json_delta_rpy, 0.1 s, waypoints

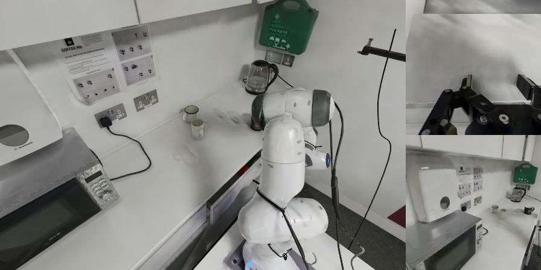R 251 -427 -94, 77 5 -64, -6 100 1, 73. Camera -16 332 770, 54 -51 -67, -70 -72 -1

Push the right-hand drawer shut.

{"arm": {"position": {"x": 24.6, "y": 1.1, "z": 2.0}, "rotation": {"roll": -0.6, "pitch": 1.8, "yaw": -1.7}}}
